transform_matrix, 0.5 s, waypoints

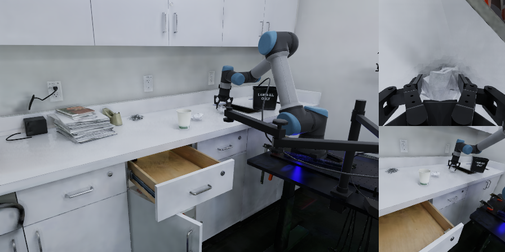R 672 -34 30, 14 -1 -99, -73 -67 -10, 54. Camera -559 1314 457, 73 -62 -30, -64 -76 1
matrix: 0.665 -0.734 0.138 0.672 -0.741 -0.672 -0.008 -0.034 0.098 -0.097 -0.990 0.030; gripper: 0.054

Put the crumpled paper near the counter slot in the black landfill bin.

matrix: 0.662 -0.736 0.139 0.671 -0.742 -0.670 -0.013 -0.035 0.102 -0.095 -0.990 0.057; gripper: 0.010
